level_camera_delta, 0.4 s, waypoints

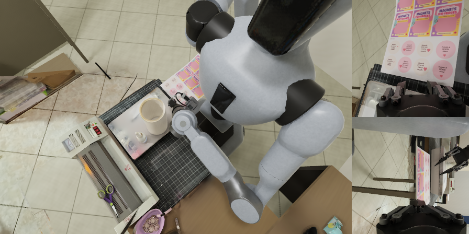R 171 873 576, -70 36 -62, -26 -93 -25, 1. L -4 863 348, -11 80 59, 74 47 -49, 44. Camera 904, 0 96 30, 100 0 0

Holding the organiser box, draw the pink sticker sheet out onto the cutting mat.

R488489518496503496499 L508477496503501498499
